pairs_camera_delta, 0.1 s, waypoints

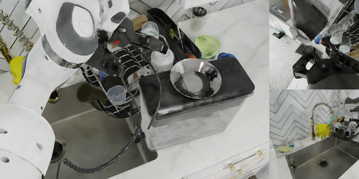R 63 -113 719, 76 20 62, -57 -28 77, 47. Camera 832, -1 -57 -82

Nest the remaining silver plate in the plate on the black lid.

position x=-50 y=-13 z=+37 rotation rx=+2.9 ry=-7.5 rz=+12.4 grip=-1
